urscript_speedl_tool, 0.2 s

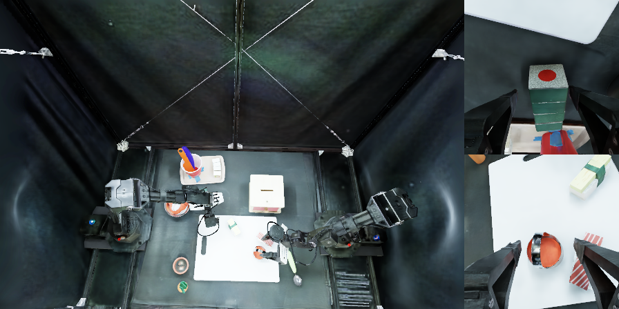R 138 1131 147, -78 62 -3, 18 26 95, 60. L -111 1200 366, -7 97 22, -96 -1 -27, 60. Camera 1221, 1 89 46, 100 -1 0

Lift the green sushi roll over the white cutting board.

speedl(in_tool([0.000, 0.000, 0.000, 0.00, 0.00, 0.00]), a=5) # right
rq_move(0) # right
speedl(in_tool([0.000, 0.000, 0.000, 0.01, 0.00, -0.01]), a=5) # left
rq_move(169) # left
